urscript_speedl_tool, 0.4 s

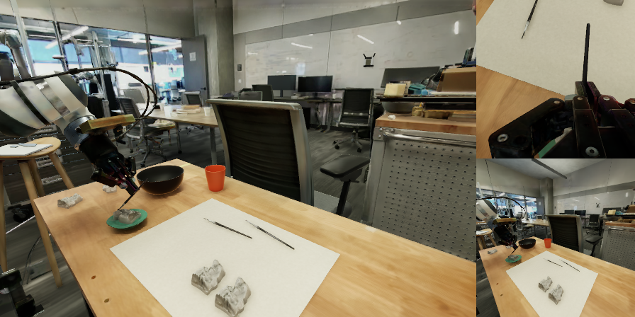R -286 266 570, 63 73 -25, -37 0 -93, 4. Camera 387, -1 31 95, 100 2 0

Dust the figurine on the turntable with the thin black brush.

speedl(in_tool([0.000, 0.001, 0.000, 0.00, 0.00, 0.00]), a=5)
rq_move(254)
